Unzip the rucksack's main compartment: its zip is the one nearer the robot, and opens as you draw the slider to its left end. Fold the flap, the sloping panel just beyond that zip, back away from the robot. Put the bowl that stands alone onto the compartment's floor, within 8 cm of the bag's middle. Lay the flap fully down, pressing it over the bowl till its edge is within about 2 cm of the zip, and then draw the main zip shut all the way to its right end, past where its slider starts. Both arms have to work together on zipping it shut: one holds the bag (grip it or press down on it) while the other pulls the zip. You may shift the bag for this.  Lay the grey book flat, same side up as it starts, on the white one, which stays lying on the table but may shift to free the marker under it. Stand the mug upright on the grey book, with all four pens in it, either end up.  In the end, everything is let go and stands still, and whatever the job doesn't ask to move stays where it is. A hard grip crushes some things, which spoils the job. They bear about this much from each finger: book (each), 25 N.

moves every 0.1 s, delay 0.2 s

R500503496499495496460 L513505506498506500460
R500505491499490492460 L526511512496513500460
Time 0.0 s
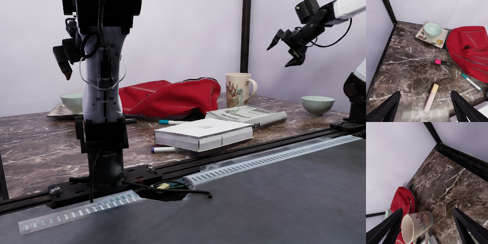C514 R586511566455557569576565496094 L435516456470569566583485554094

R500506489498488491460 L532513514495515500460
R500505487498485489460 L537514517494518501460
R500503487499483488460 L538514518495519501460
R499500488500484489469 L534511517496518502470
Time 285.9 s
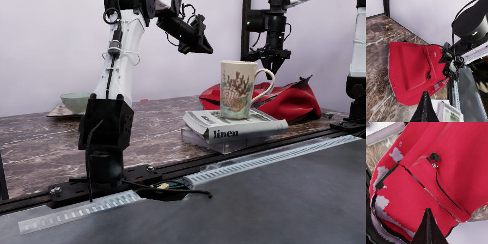C514 R569530523492600501458495591000 L515505521576551540564450442000

R482513501503493505500 L475485495499502498500
R486515500502493504500 L474482497500502498500
R489519499501493502500 L467478500502501498500
R489515499501494502500 L473483500
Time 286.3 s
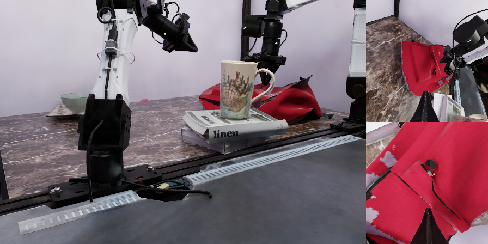C514 R567533524490600502457494590000 L507502521575551542565450443000

R488514502500494501500 L485495497498502498500
R489513503499494499500 L500501493497504498500
R487511506498494498500 L507502492496504497500
R485506510498495498500 L508502493497504497500
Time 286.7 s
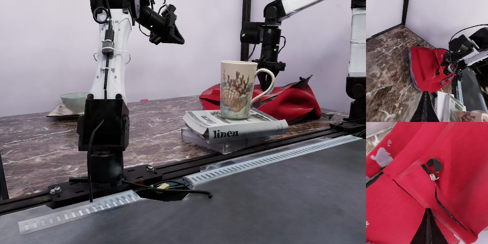C514 R567540524495600500455498589000 L497497523573550546568452444000

R477498516500496501500 L508502494497504497500
R473495520500497502500 L507502495497503498500
R468494525501497503500 L506503496498503499500
R464494528502497505500 L504502499
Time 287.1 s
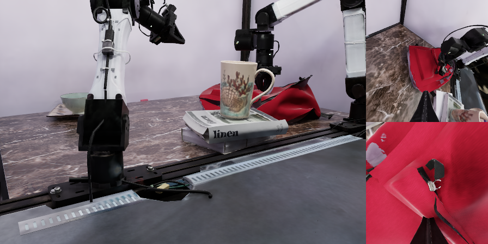C514 R565542525501600496453504588000 L498497522575549544566450443000

R463494529502497505500 L503503500
R463494528502498505500 L502504502
R463494528502498506500 L500507502
R466495526503498506500 L500507503
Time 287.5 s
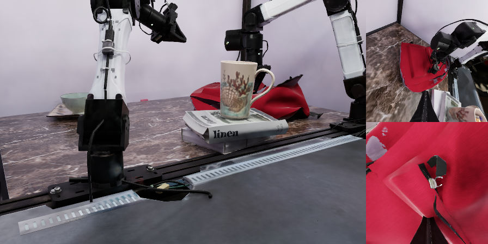C514 R556541533501600496453504588000 L499496521576548543564450442000

R470495523503498506500 L499507503
R473495519503498506500 L500506502
R476495517503498506500 L499503501
R478495516503498506500
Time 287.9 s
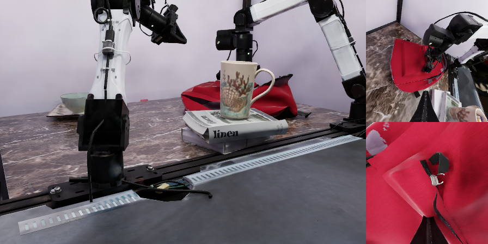C514 R550541538500600496454503589000 L499498521576549542564449442000

R479495515503498506500
R479495515503498506500
R479495514503498506500
R480495514503498507500
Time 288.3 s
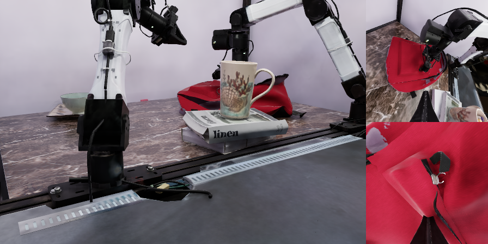C514 R548541541500600497454503589000 L499498521576549542564449442000

R481495513503497506500
R483495511503497506500
R484495510503498506500
R486496509503498506500
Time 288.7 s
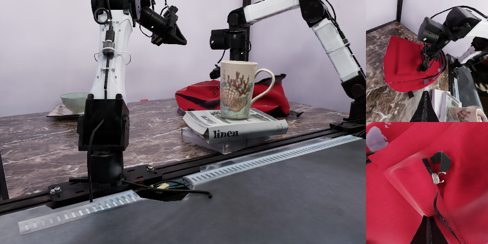C514 R546541542499600497454503589000 L499498521576549542564449442000

R486496509503498506500
R486496509503498506500
R486496509503498506500
R487496508503498506500
R488496507503498505500
R491498505502499504500
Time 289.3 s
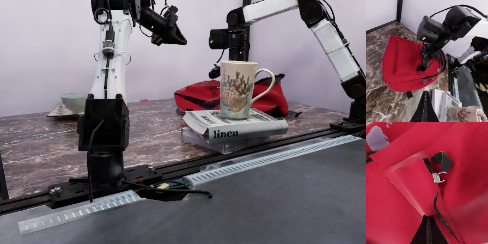C514 R545541543498600498453501588000 L499498521576549542564449442000

R494499503501499503500
R497500501
R503501497
R506501494498500497500
